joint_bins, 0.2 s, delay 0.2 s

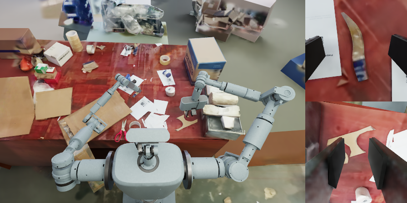R joints 32 56 -10 -102 112 91 -121, 384 -274 223, -1 -1 -100, -13 99 0, 31. L joints -147 -92 133 -68 -32 79 -3, 738 109 69, 37 -33 -87, -65 -76 1, 88. Camera -180 -7 1188, 57 -2 -82, -2 -100 1

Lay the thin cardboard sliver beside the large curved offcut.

128 128 128 128 128 128 128 89 127 127 130 130 127 127 126 254
